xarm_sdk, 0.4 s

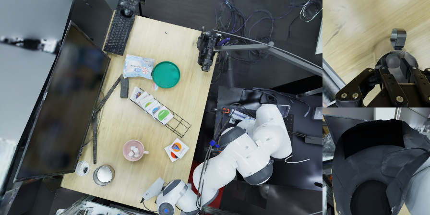R 462 408 63, 0 0 -100, -63 -77 0, 31. Camera 526 93 1406, 1 -13 -99, -99 -12 0
arm.set_servo_cartesian([462.5, 408.3, 62.8, -179.9, -0.1, -39.4])
arm.set_gripper_position(299)

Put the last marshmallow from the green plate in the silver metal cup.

arm.set_servo_cartesian([460.7, 405.5, 79.5, -180.1, -0.1, -39.3])
arm.set_gripper_position(296)
